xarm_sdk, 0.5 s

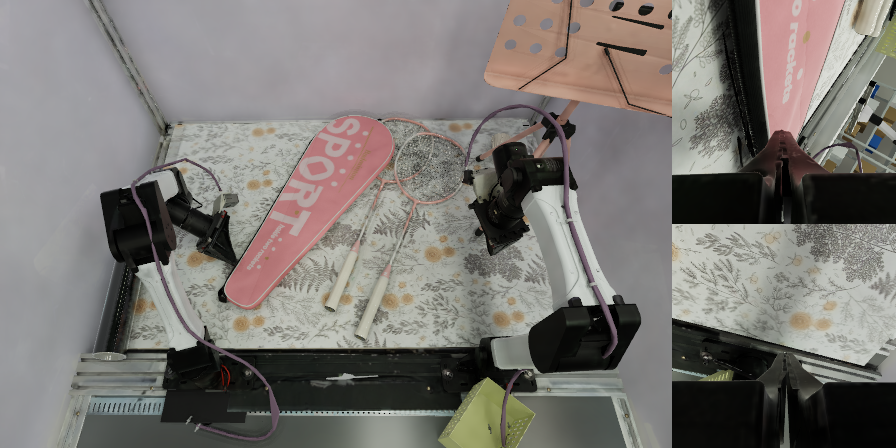R 216 -297 192, 15 6 -99, 35 -94 0, 0. L 262 280 49, -22 -77 -60, -14 -58 80, 0. Camera -175 -1 955, 51 3 -86, 1 -100 -3
right.set_servo_cartesian([216.3, -296.8, 192.4, -179.9, -9.5, 20.3])
right.set_gripper_position(0)
left.set_servo_cartesian([261.8, 279.7, 48.9, 126.9, 1.5, -15.1])
left.set_gripper_position(0)

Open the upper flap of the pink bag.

right.set_servo_cartesian([218.6, -295.8, 192.2, -180.2, -9.8, 20.6])
left.set_servo_cartesian([259.8, 271.9, 61.6, 125.6, 0.6, -14.6])
